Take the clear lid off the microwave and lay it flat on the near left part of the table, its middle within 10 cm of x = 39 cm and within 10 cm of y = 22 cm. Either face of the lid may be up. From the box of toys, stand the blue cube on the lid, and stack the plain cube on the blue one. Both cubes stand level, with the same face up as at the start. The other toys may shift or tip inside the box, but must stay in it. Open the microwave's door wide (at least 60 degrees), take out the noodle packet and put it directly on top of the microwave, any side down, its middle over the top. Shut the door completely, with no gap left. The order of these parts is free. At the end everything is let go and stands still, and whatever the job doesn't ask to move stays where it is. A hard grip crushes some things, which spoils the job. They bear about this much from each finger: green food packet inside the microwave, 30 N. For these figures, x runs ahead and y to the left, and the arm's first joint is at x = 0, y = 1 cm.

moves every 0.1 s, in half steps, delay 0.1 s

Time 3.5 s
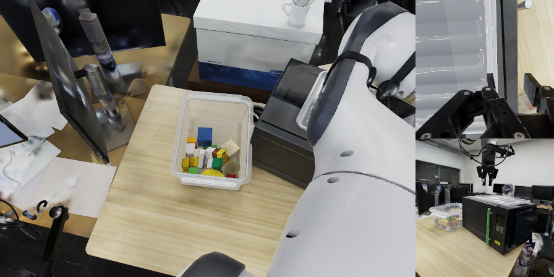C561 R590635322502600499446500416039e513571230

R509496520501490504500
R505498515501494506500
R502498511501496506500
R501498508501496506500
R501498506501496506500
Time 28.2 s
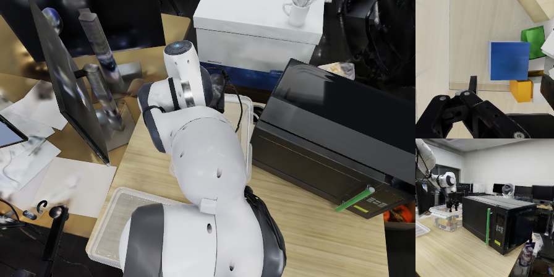C561 R493702367513599496497496400075e499597257

R498496498
R498498498
R499498496
R499498496
R499498496
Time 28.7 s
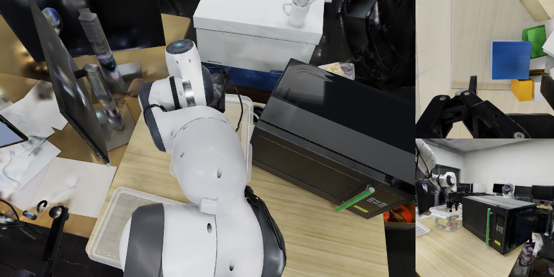C561 R493702367512599496496496400075e499597257

R501498496
R501498496
R501498496
R508508489500502502500
R515518482501504504500
R518530481
R520538481
R513530484
R506530489
R501528494
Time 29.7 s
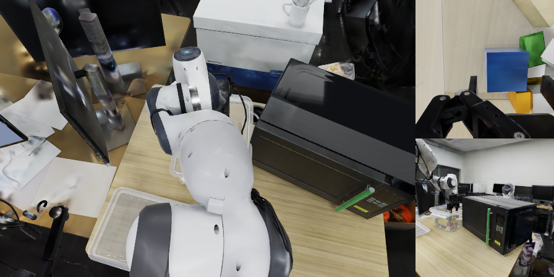C561 R496706365510599495494496400075e501597257

R501528496
R500526498
R502524498
R502524500
R504524501
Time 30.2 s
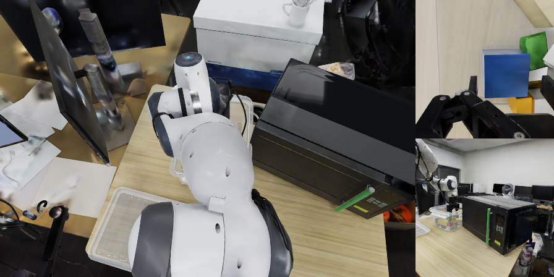C561 R496710364509599495495495400075e502598257

R504524501
R502520500
R502514500
R502510500
R502506502
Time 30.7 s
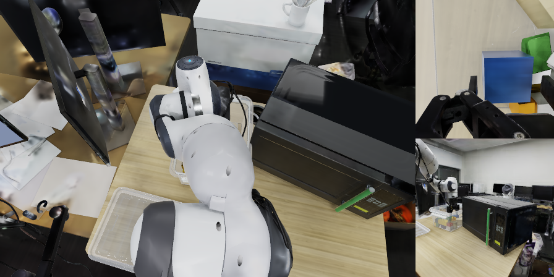C561 R497712364509599495494495400075e502599258

R502506502
R502506500
R502504498
hold
hold
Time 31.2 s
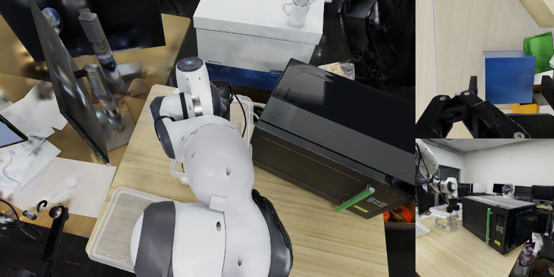C561 R496713364509600496495496400075e502599258

hold
hold
hold
hold
hold
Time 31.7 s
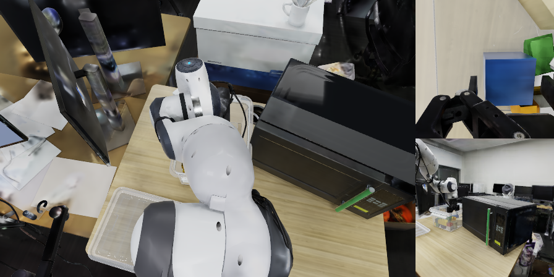C561 R497713364510599496495497400075e502599258

R500498500500502502460
R498498500500500502460
R498498500500500502460
R498498500500500502460
R498498500500500502460
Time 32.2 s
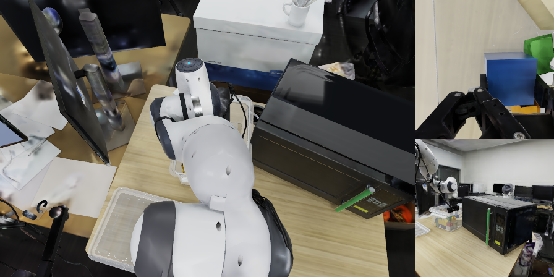C561 R497713364510599496494497400053e502599258

R498500498500500502460
R498500500500500502460
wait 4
R498476500
R498452500
R498412498
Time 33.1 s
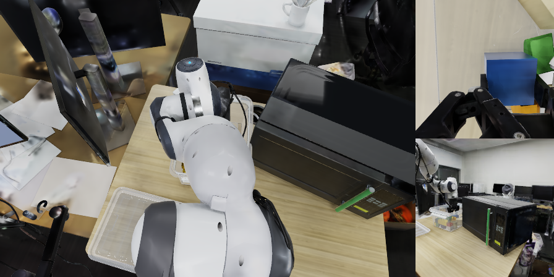C561 R497712365509600497494497400053e502598257

R501378494
R497358481
R495352471
R481368436494498499490
R471388403494498499490
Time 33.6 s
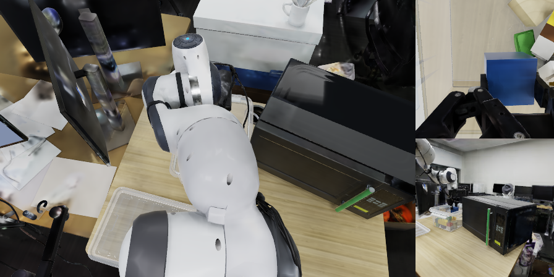C561 R496691365508600498493499400053e501589252

R468416384494496499490
R471434379494498497490
R477446382
R486462412
R486464418
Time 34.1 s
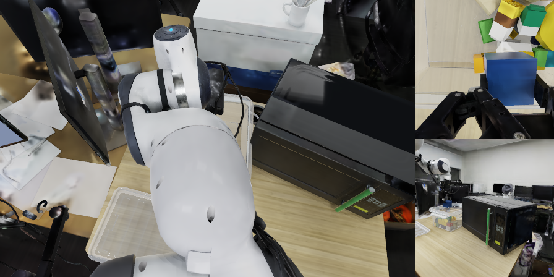C561 R489677349508600496495496400053e498574239

R482464419
R477460414
R482464432
R481464427
R480468423
